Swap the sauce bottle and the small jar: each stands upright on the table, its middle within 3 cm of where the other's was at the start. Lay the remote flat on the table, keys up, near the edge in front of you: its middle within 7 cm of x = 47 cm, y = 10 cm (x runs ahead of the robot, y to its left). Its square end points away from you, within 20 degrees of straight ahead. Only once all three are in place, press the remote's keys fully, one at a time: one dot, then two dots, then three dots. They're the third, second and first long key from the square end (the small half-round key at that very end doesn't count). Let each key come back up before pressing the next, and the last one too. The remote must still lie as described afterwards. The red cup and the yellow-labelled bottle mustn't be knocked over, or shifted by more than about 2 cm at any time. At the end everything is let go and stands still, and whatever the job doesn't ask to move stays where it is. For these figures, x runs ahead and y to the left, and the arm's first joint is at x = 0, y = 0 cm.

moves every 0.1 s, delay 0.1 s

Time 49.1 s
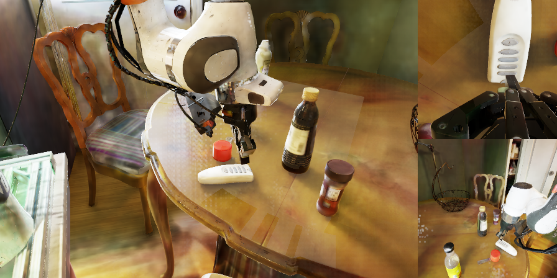C533 R524605381515599503482500598000e454453345

R498501499
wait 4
R501505501
R502511501
R502511501
R503511501
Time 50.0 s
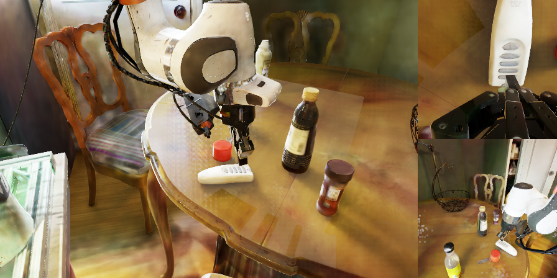C533 R523606380515599502482500598000e454453345

R503510502
R504509502
R504508502
R504508502
R504507502
